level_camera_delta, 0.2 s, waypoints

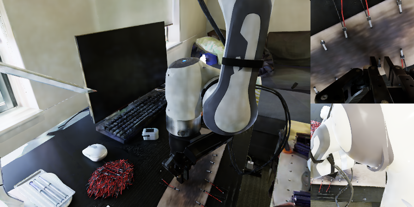R 59 475 476, 0 100 -1, -79 0 -61, 17. Camera 497, -2 44 90, 100 5 0

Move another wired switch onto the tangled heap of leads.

R505480505500499500501
